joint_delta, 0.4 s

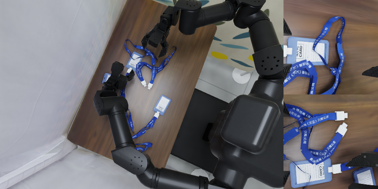R joints -47 -62 47 -112 -10 46 76, 461 -228 120, 3 38 -93, 100 -8 0, 86. L joints -83 16 -98 -60 51 25 -45, 548 -85 79, 3 -61 -80, -100 -4 0, 47. Camera 364 99 1110, 5 -9 -99, -90 -43 0

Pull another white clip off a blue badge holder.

R500500500500500500500501 L557436487621473434483499
